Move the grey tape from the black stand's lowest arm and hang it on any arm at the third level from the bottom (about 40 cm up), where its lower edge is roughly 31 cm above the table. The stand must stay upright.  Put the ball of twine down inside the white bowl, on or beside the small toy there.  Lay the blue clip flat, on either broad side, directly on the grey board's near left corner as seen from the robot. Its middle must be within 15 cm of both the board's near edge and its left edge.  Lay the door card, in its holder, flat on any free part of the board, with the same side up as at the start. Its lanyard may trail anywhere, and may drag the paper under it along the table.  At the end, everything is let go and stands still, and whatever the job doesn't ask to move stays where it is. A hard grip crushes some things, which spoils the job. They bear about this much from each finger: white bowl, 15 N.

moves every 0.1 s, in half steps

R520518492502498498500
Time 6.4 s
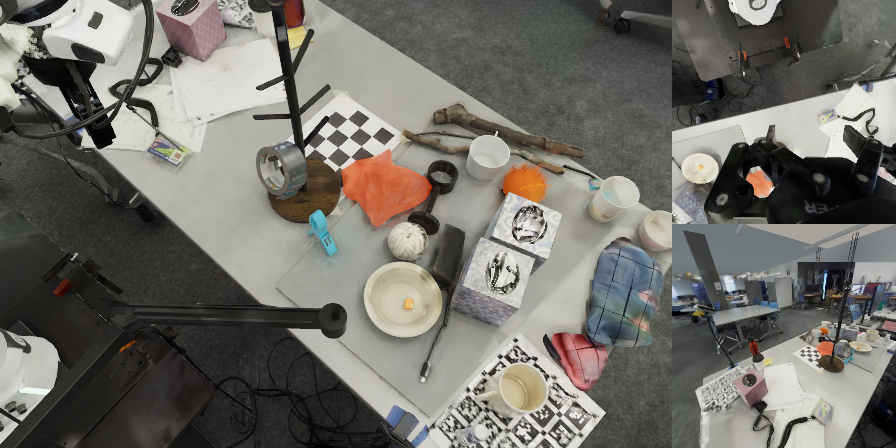C563 R411640360482598504444486581087e337573274

R542536485505496495500
R582570473508494491500
R613596461511490488500
R633616451511488486500
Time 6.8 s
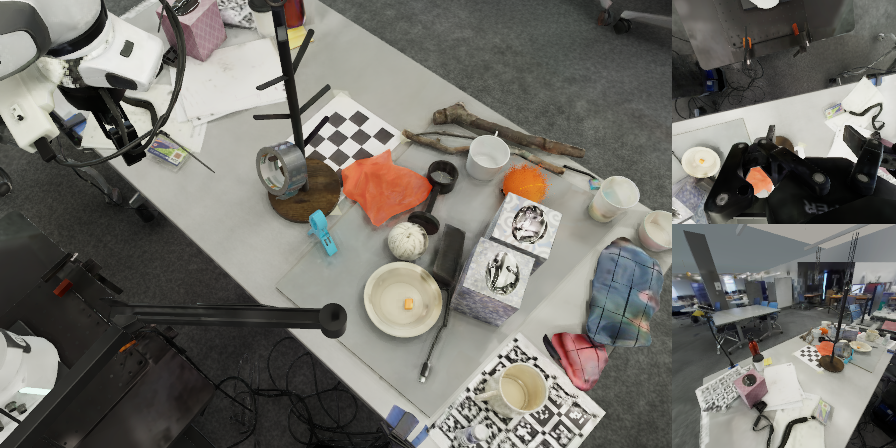C563 R422649357485599508441485580087e340573275

R642626447514486485500
R647630446512486482500
R649630446512486482500
R649628446512486482500
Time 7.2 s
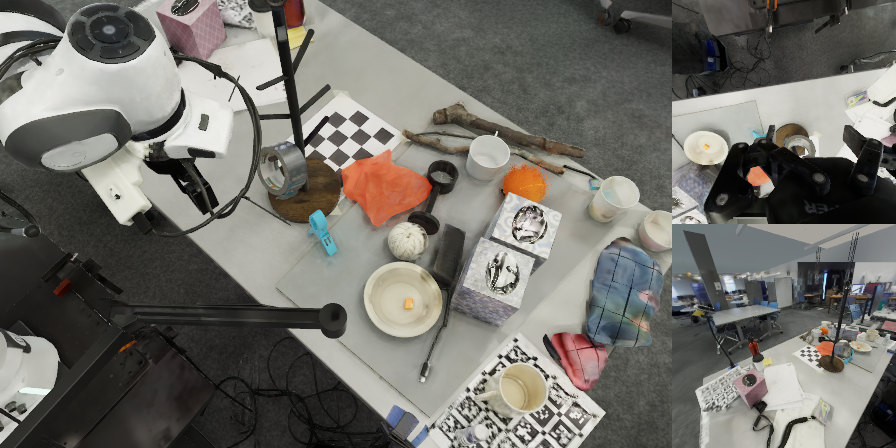C563 R443668349492599515436484575087e348571281

R650628448512486482500
R654626458512486482500
R657624466512486484500
R666620478510488484500
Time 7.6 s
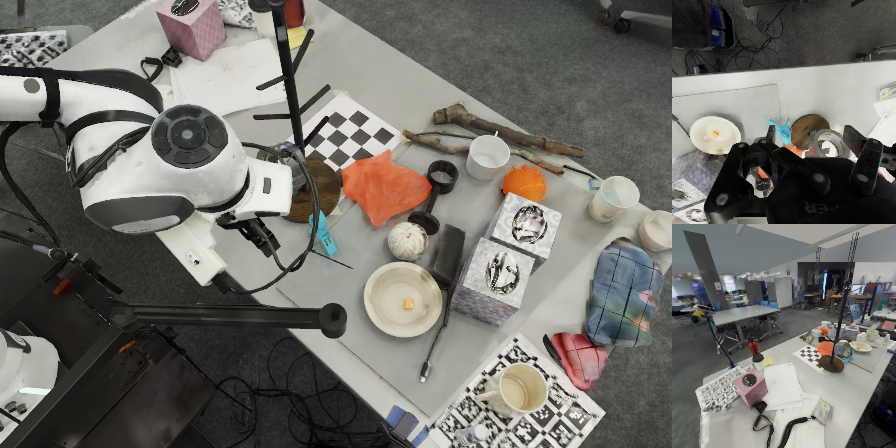C563 R463686342499598522431484570087e362571291

R678614491508488483500
R691610508505488485500
R697608518503488486500
R704604530501490486500
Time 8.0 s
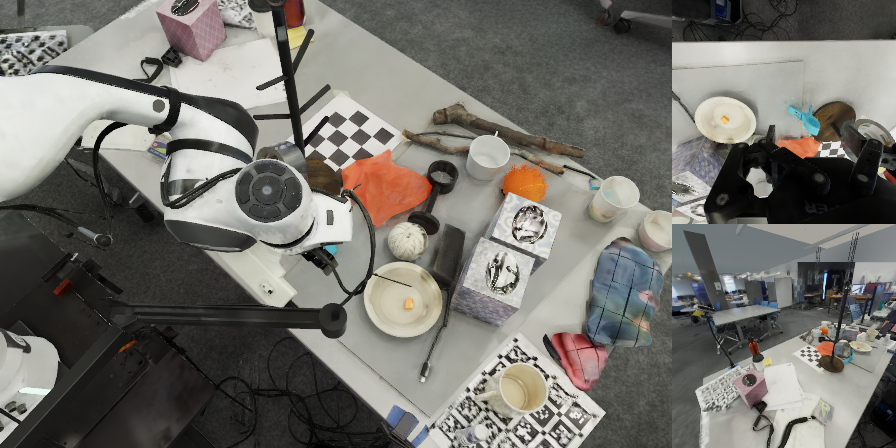C563 R485701342504596526427485567087e382578308

R708602541501490488500
R708596553503490488500
R706592561504492491500
R691584562506492493500
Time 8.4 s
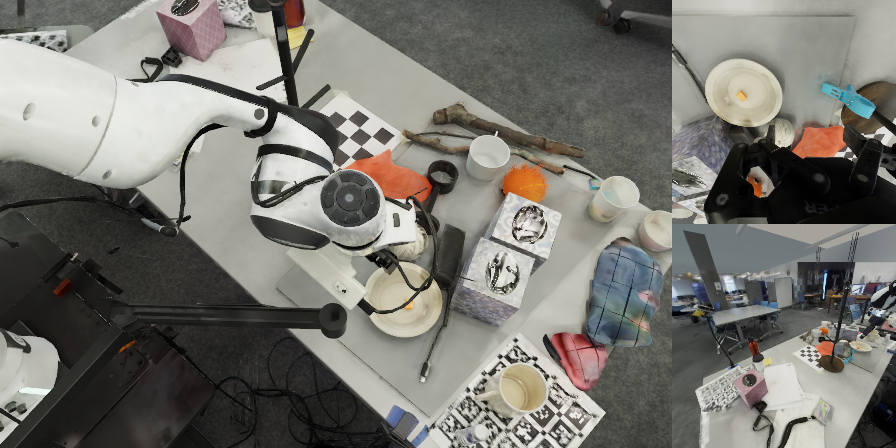C563 R511715347509596525425490565087e402594321

R680576559508492493500
R645558550507492495500
R616542541507494495500
R578522529507496497500
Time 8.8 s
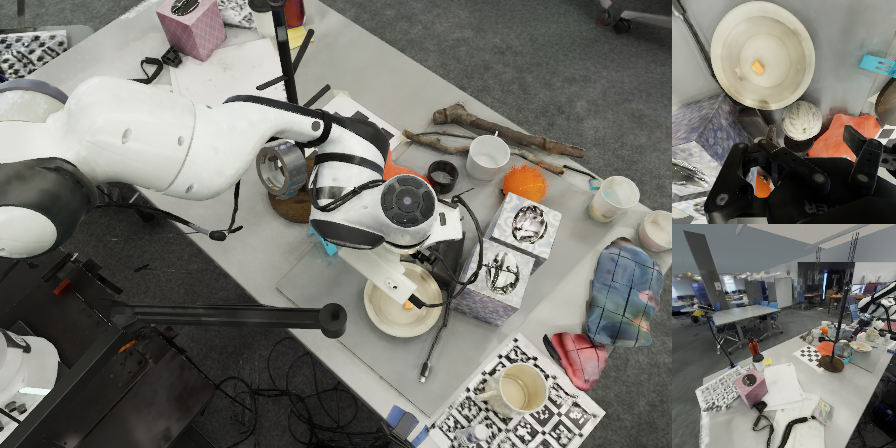C563 R530724353510596526423491563087e415610324

R550504523506498499500
R531494519506498499500
R521488515506500499500
R514488511506500501500
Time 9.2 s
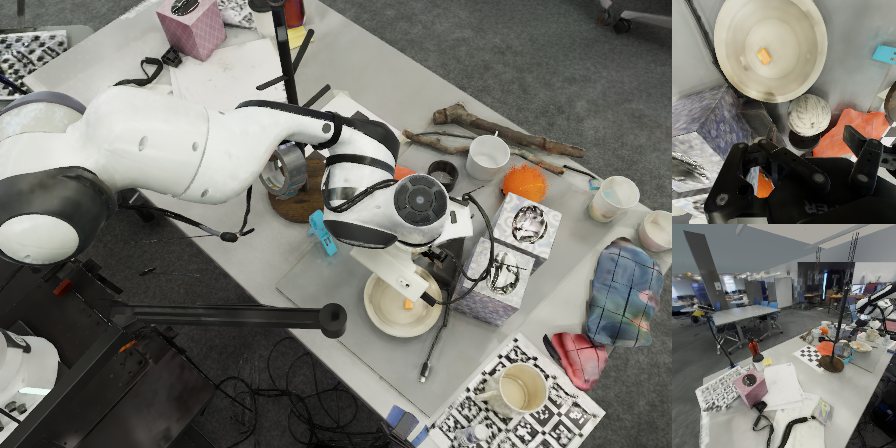C563 R533725354511596527422492562087e418615324

R510492510506502501500
R509494508
R507498504
R503502503
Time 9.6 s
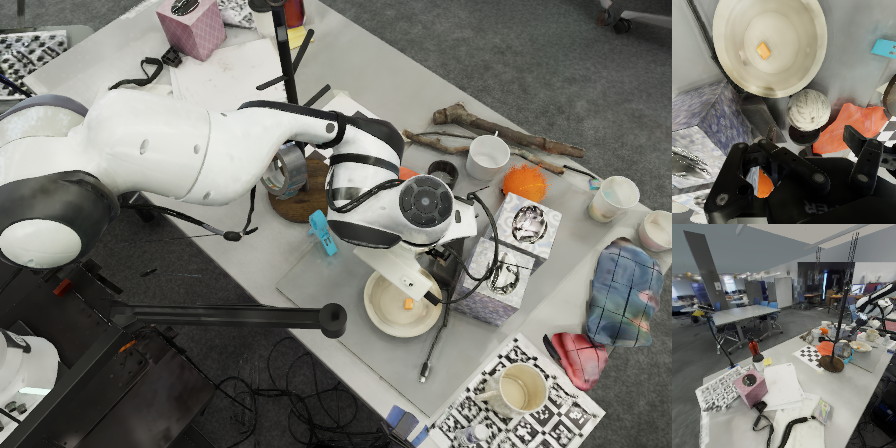C563 R535724355511595529422490562087e419615324

hold
hold
hold
hold
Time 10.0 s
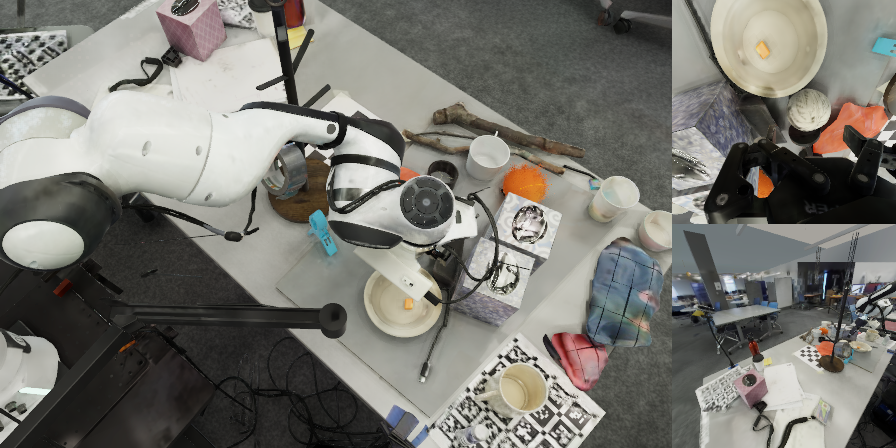C563 R535725355510595529423489563087e419616324

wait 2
R497516512493500503500
R495536523485500505500
R496560538476502509500
R496580546467502511500
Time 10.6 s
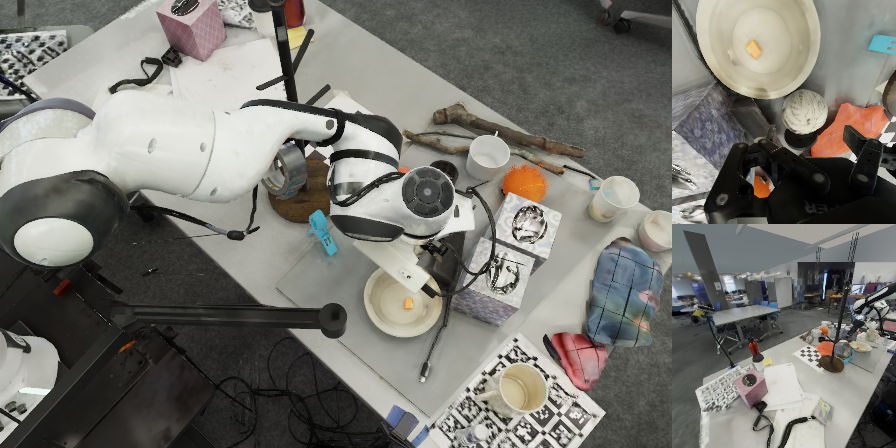C563 R533729359507597525424489564087e420620326

R502586537470500508500
R511584523475498503500
R515570505482498500500
R518554492486498499500
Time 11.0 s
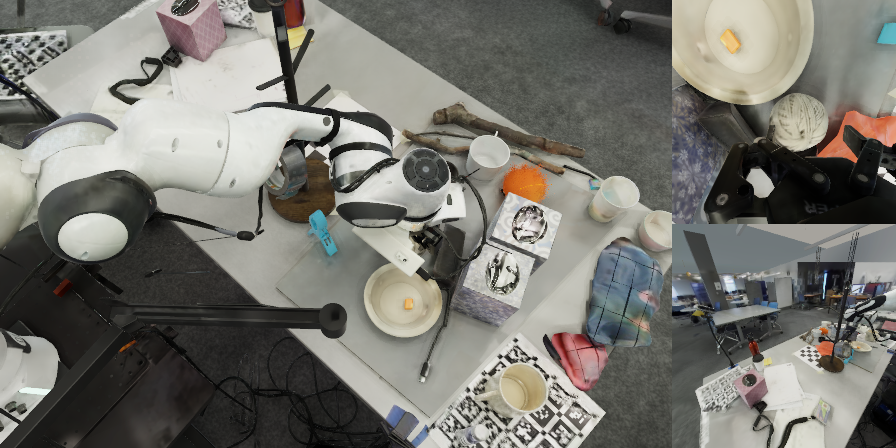C563 R532741365504598517424492565087e422631330

R517538487490498498500
R512534492492498498500
R508530493494498499500
R505526495494498499500
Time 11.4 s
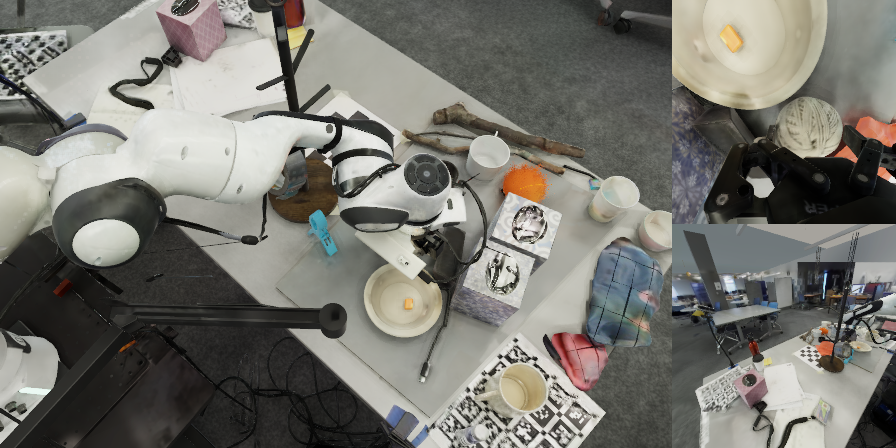C563 R533746365504599515424493565087e423635331

R505516495
R507508495
R508502493
R508500493
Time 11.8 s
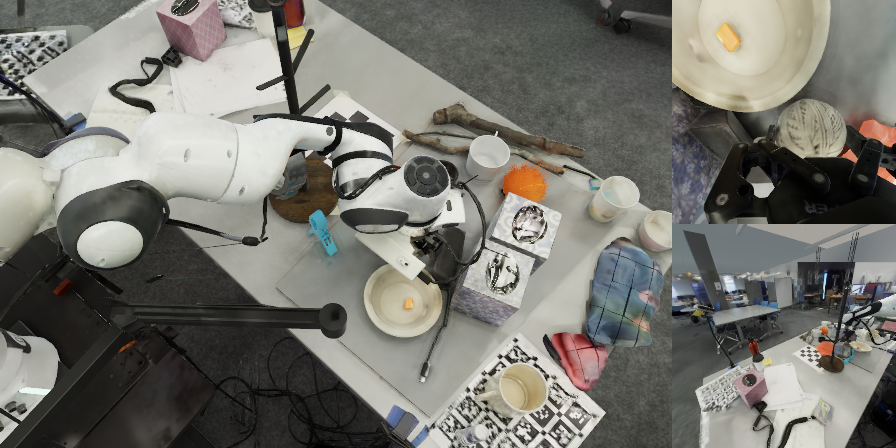C563 R533747365504599515424493565087e423637331

R508500493496500499460
R506500493496500499460
R506500493496500499460
R502504492496500499460
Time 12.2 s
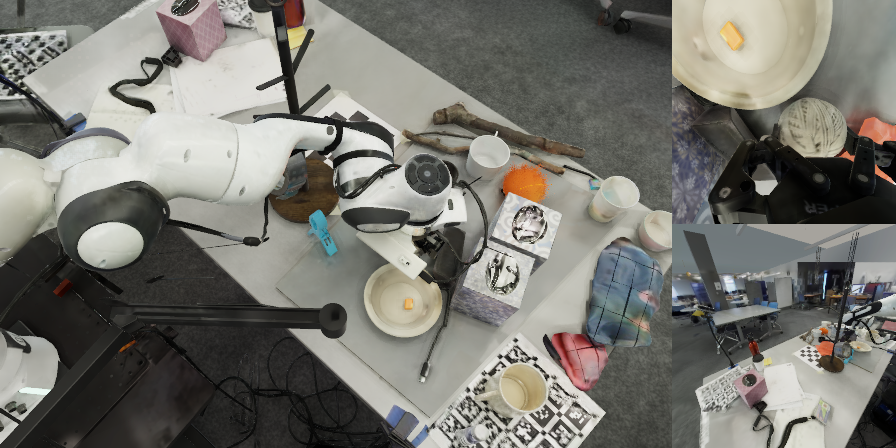C563 R534746365504599514424494565076e423637331

R499504494496500499460
R499504496498500500460
R499502496
R498502498
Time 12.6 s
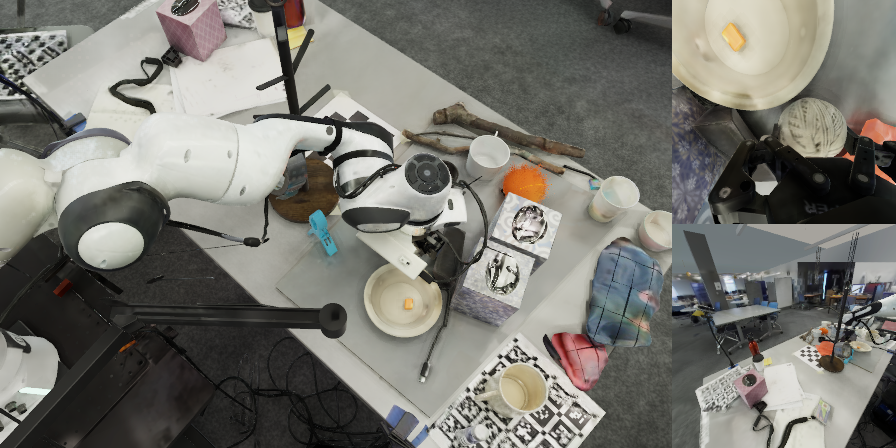C563 R534747364504599514424494565076e423637331

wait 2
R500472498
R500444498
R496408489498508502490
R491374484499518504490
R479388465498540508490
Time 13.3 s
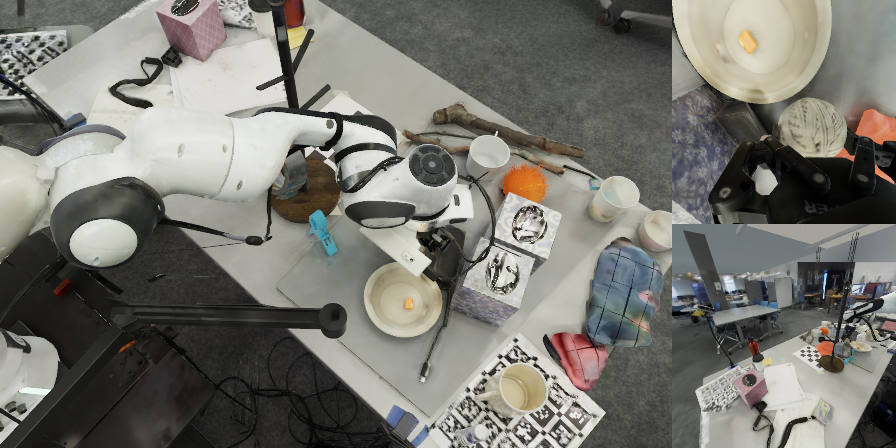C563 R537738362506599512428496569077e422634330

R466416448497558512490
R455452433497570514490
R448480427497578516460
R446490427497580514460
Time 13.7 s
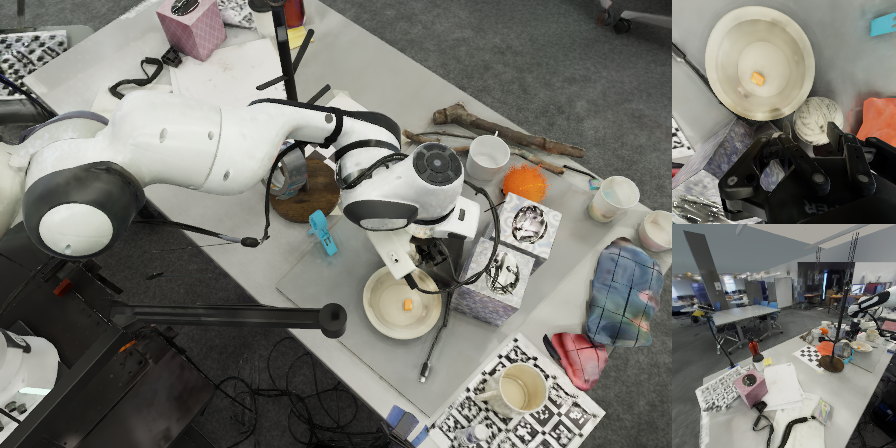C563 R535732351505600506456496590049e420626330

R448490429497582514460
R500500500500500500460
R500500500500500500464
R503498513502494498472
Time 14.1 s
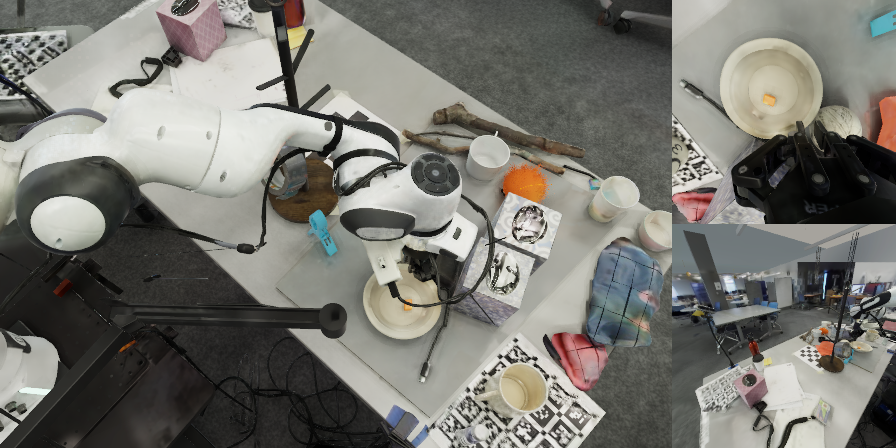C563 R533734346503600502470499595015e420625330

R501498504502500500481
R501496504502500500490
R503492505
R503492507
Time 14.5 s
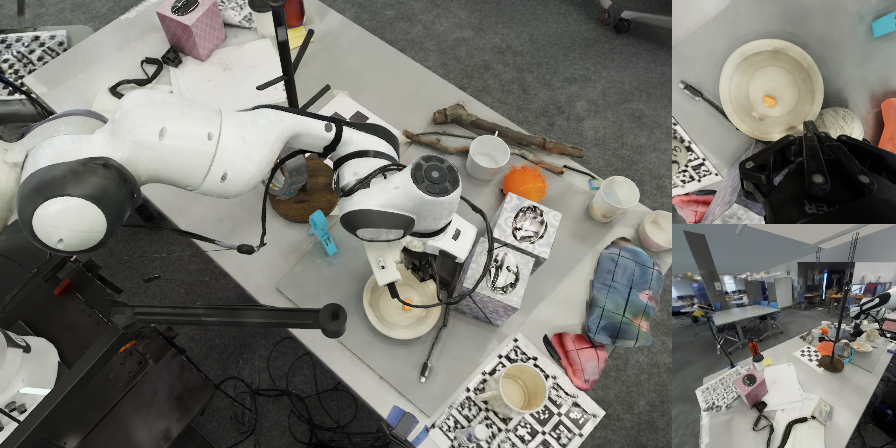C563 R533734345503600502470499595000e420626330

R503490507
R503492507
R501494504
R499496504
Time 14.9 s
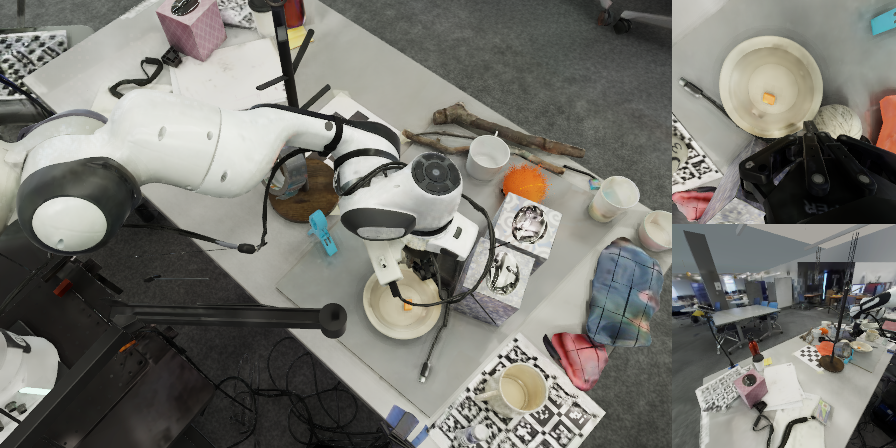C563 R534733346504600503470499595000e420626330

R497498503
R495498503
R495500503
R497500503
R497498503
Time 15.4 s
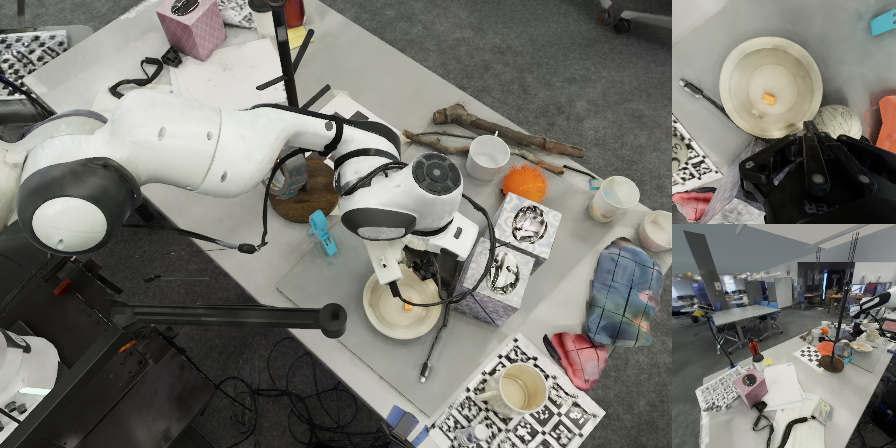C563 R534733346503600503470498595000e420626330

hold
hold
R498492508502492498540
R499486514504482499540
R500476527507464497540
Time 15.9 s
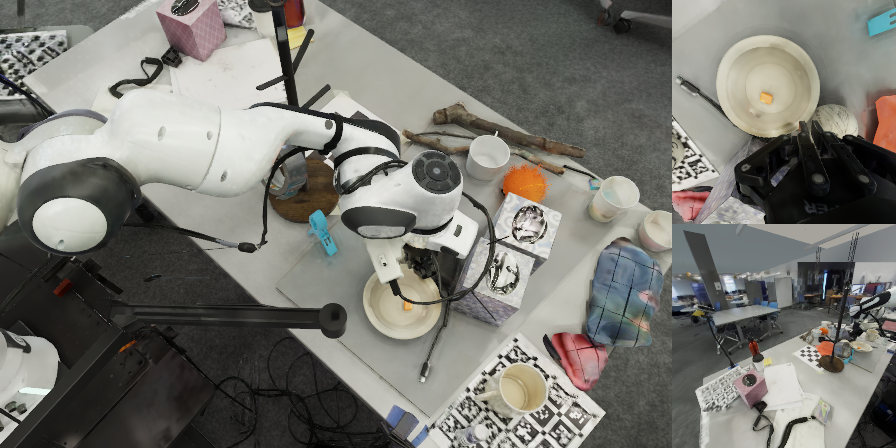C563 R534733348503600504467497594016e420625330

R501466533507448495540
R502456537508436493540
R502452539508428491540
R498454536508432491540
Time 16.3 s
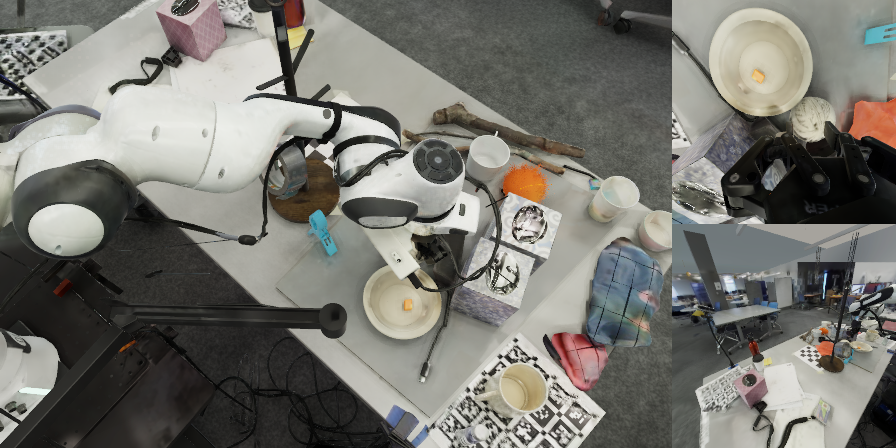C563 R535727354504599510442494581049e420623329

R498460530506436493540
R496470520503450495533
R497480514501460494525
R497490505499472496517
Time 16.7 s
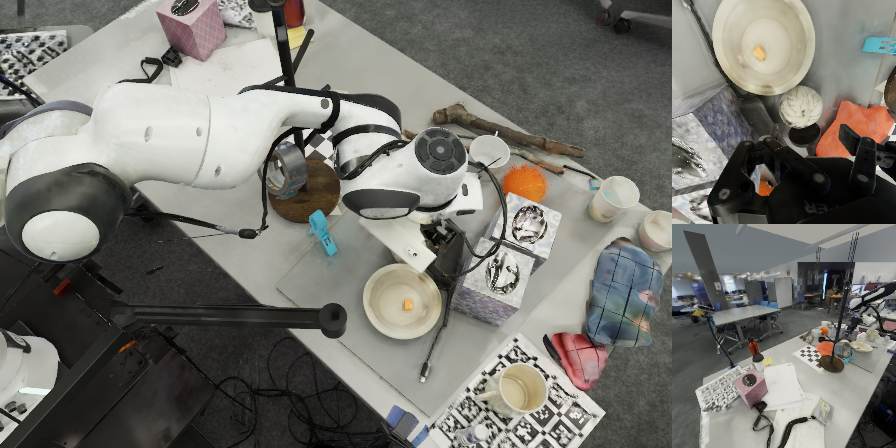C563 R535723359505599514426494567083e420621327

R496498499498482498508
R495500495498488498500
R495502493498490500500
R495500493498490500500
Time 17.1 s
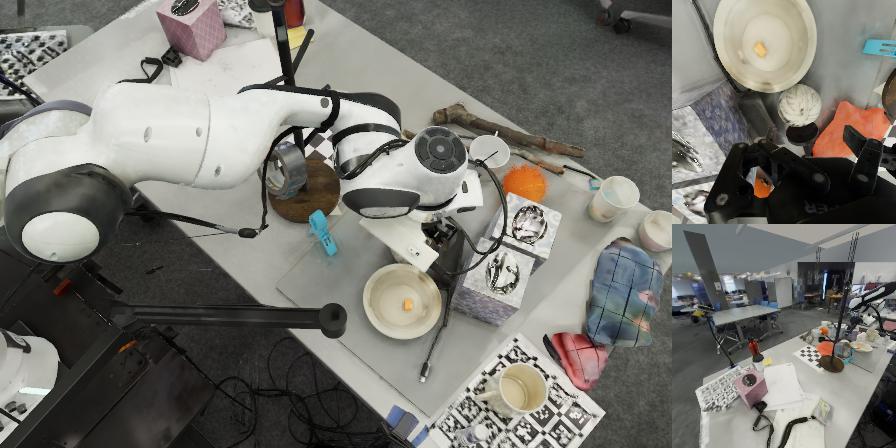C563 R535722359505599515423494564087e420620327

R495500493498492500500
R497500495498494500500
R497500497
R496500499
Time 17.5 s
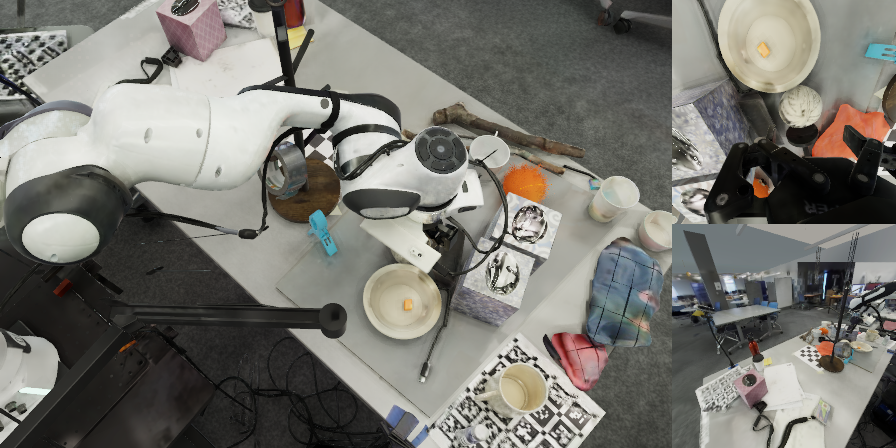C563 R535722359505599514421495562087e420620327

R496500499
R496500499
R497500497
R497500497
hold
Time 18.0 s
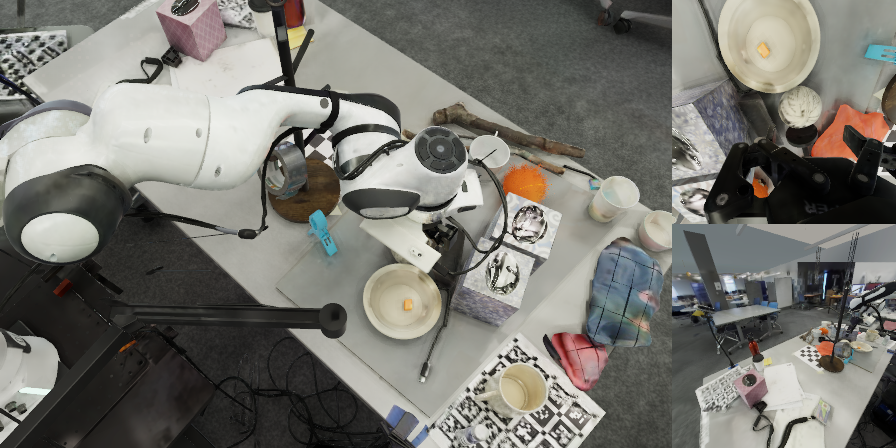C563 R535722358504599514421495561087e420620327

hold
hold
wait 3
R501524504500504500500
R503548507500508500500
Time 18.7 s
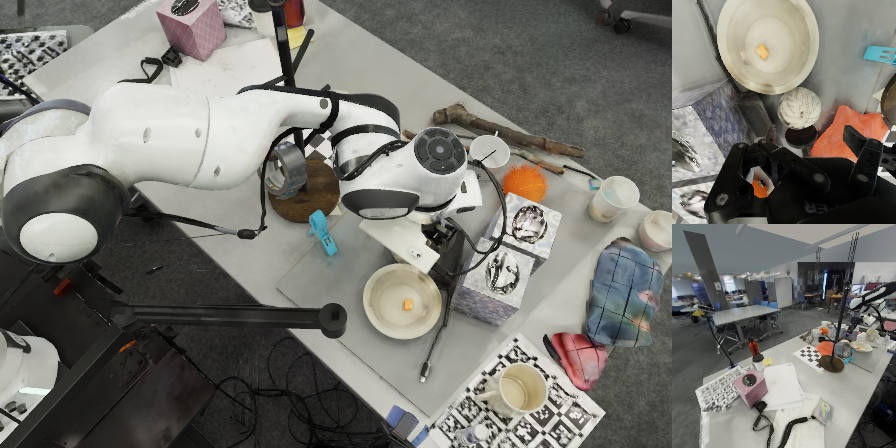C563 R534723358504599514421494562087e420620327

R506578511500512500500
R515602514500518500500
R521606515500518498500
R527600516501516496500
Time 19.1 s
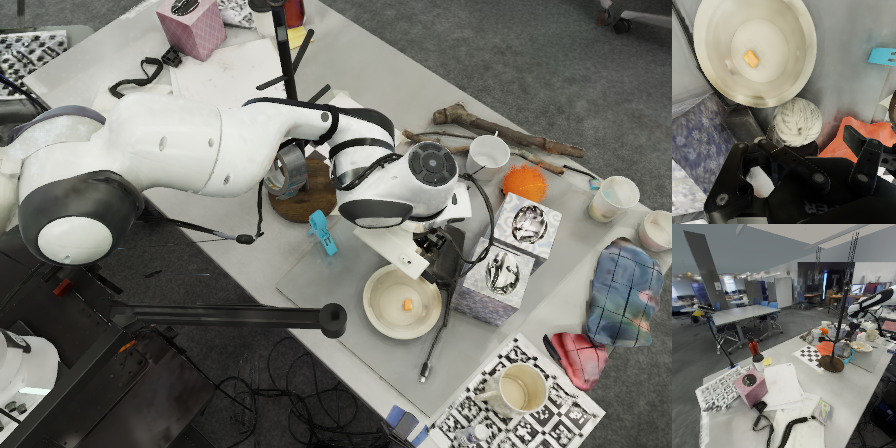C563 R531734359502599513424493564087e421625328

R533582517503512495500
R535566520503510495500
R535552520503510495500
R535546520503510495500
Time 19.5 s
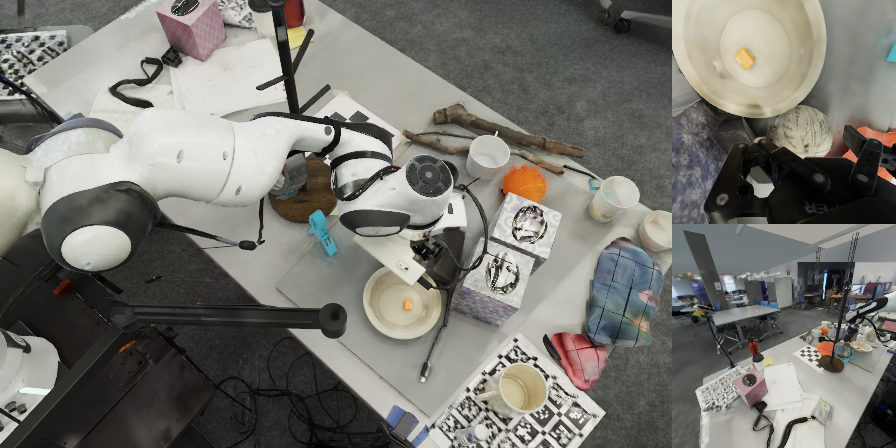C563 R532743359502599512425494565087e423631328

R531540519505508495500
R529538518505508495500
R525532516505508495500
R525526516505508495500
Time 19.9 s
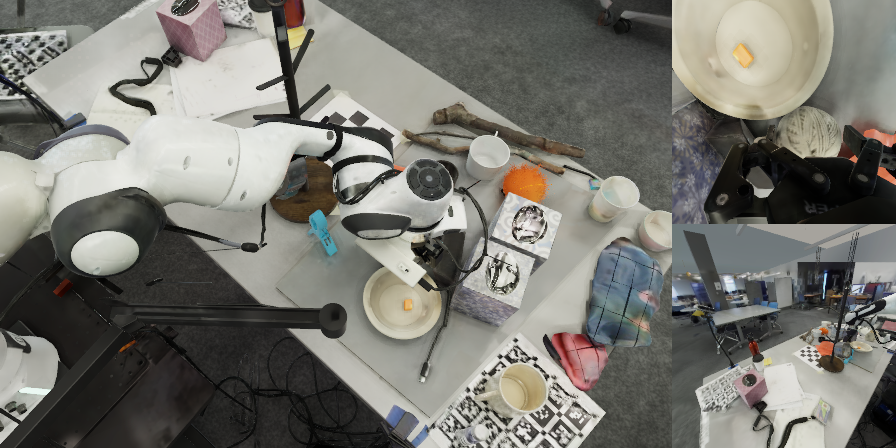C563 R533746360502599512425494565087e424634328

R523520515503508495500
R523516515503508495500
R523514515503508495460
R524514513503508495460
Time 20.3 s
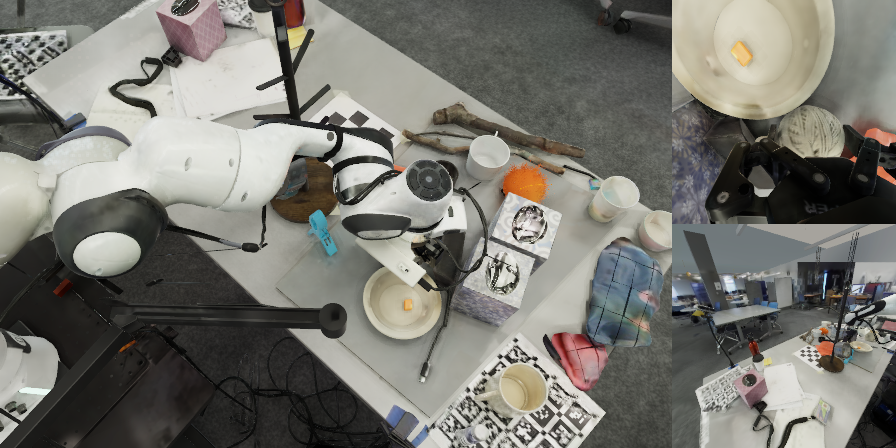C563 R533746361503599513425494566080e424635328

R520514510503506497460
R515516507503504497460
R510516502500502498460
R504516499498502498460
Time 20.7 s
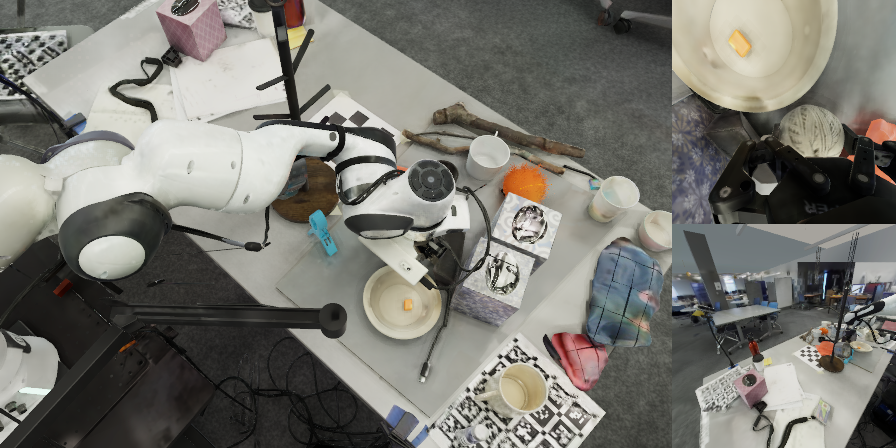C563 R535746362504599514427493568076e424636328

R502514498
R501512496
R499512496
R499512496
R499512496
R497512495
R497512495
R497512495
R497510495
R497510495
R497510495
R497484495
R497458495
R494422489498506502490
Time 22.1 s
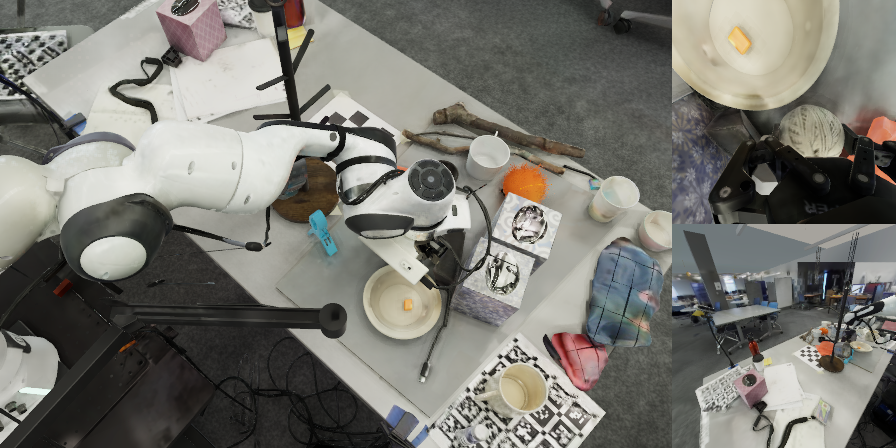C563 R536746362505599514427494568076e424636328

R490386479497512503490
R480388459494532507490
R462406437493550513490
R446438419492564517490
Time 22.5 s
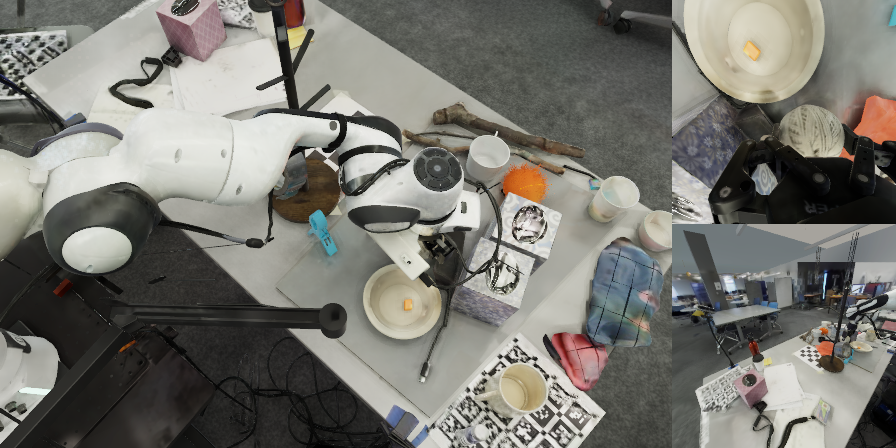C563 R539736358508599512440495580076e423631328

R435464410492570519490
R431474410492574519490
R433476410492576517490
R435472412493576515490
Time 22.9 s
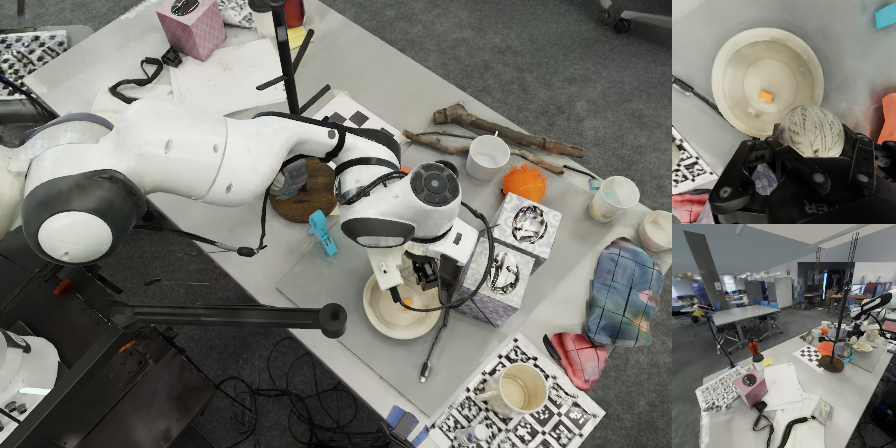C563 R534736345505600506474496596076e421626328

R437470415493578513490
R440478426494570511490
R443488434494562509490
R450512457496542507490
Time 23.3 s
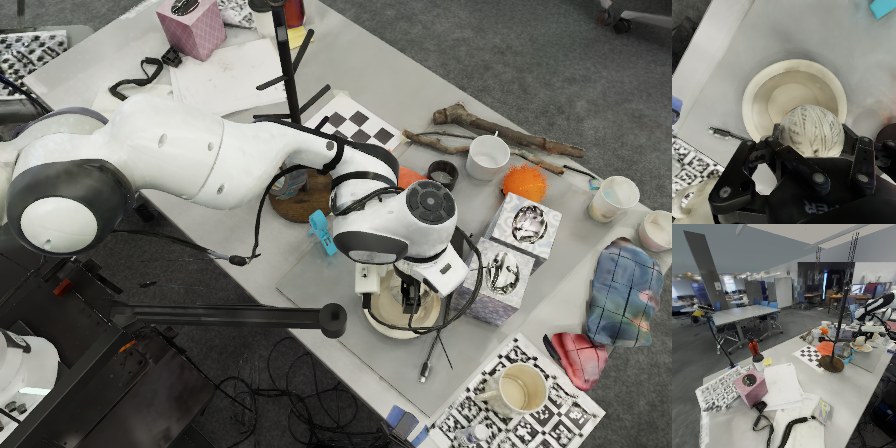C563 R530737334502600501508499600076e420623329

R458534475499526506490
R468538487501514504490
R479538493502506502490
R484528499
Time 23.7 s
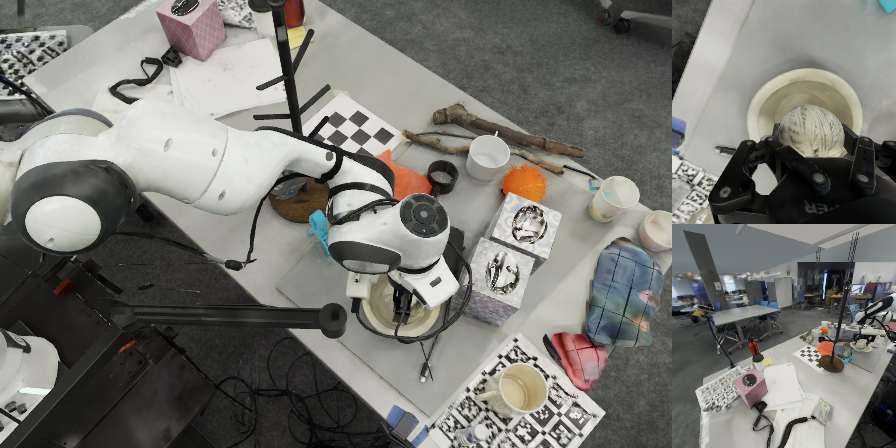C563 R528742332501600500515500599076e420624330

R482528498
R480528498
R480528498
R480528496501502504514
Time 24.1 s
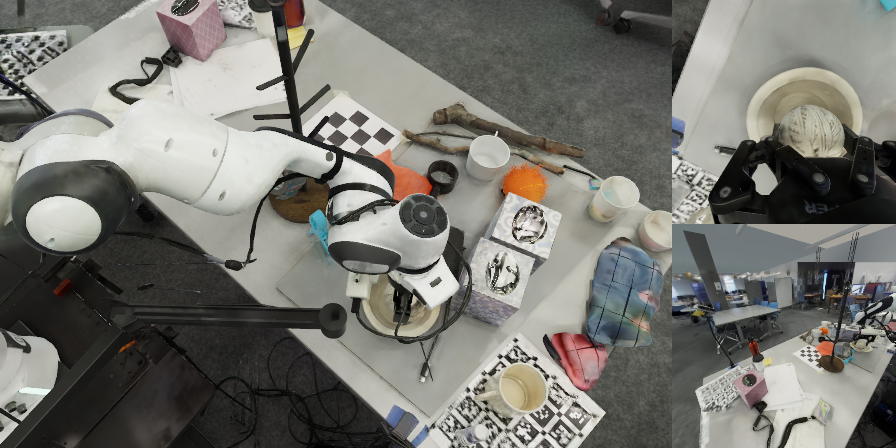C563 R528743332501600500516500599076e420625330

R480526496501502504511
R480526496501502504511
R482522496502502502506
R488502497
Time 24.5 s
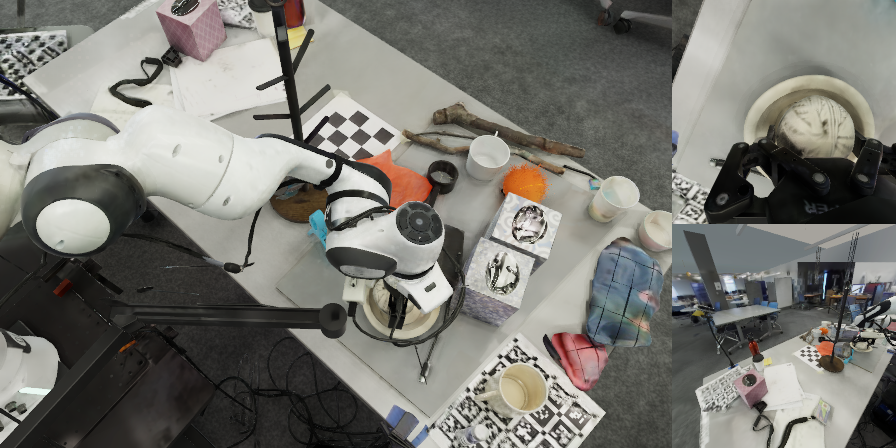C563 R526749332500600500516500599087e421627330

R494482499
R498472502
R498474502
R493480503
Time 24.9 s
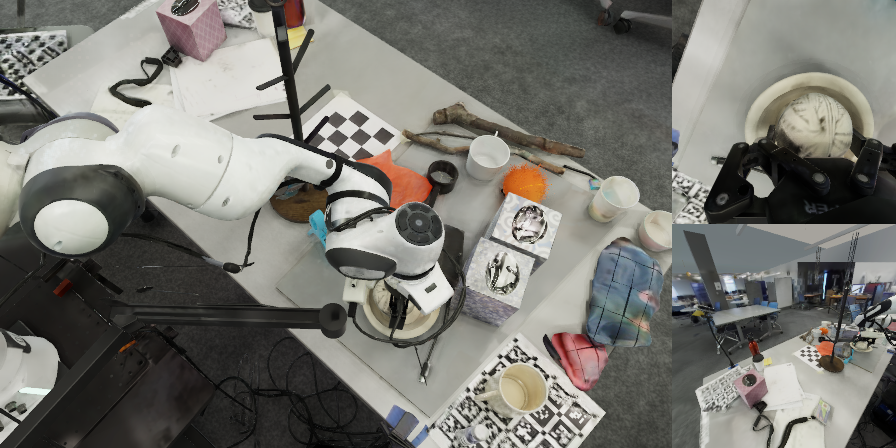C563 R527747332501600500517499599087e420626330

R489488502
R489496502
R489502502
R494504501
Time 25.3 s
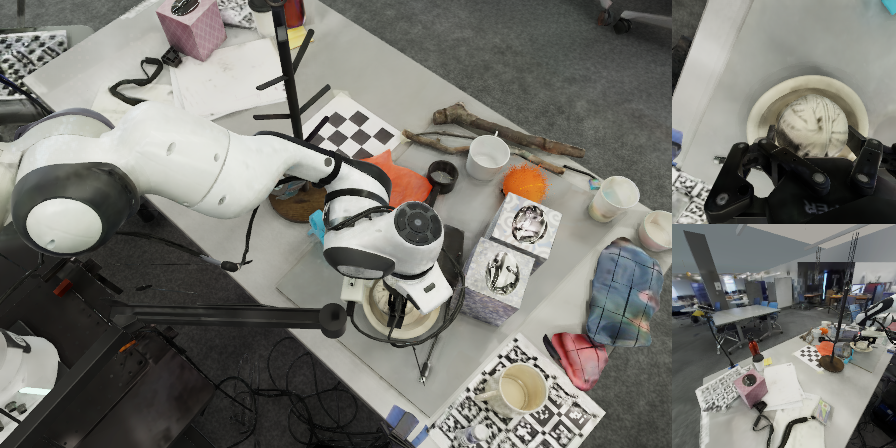C563 R526746332501600501518498598087e420624329

R496504499
hold
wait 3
R502470498
R502442498
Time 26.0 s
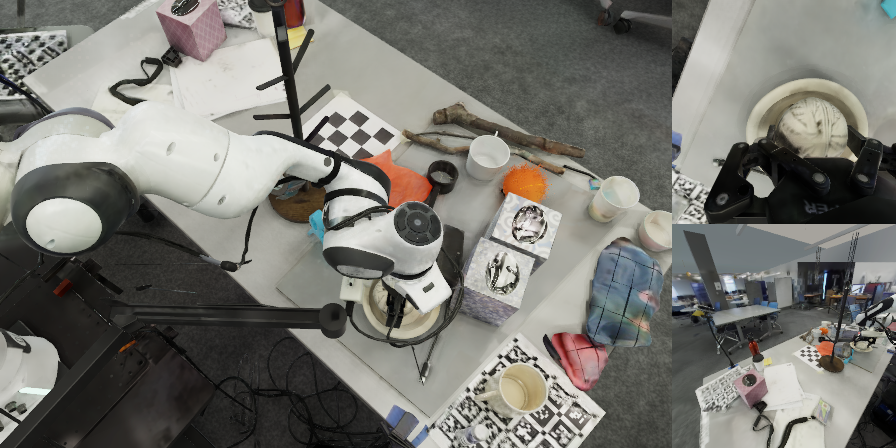C563 R525745332500600502517498599087e419623329

R484402497
R462370494
R406372492501500504500
R355384491505502507500
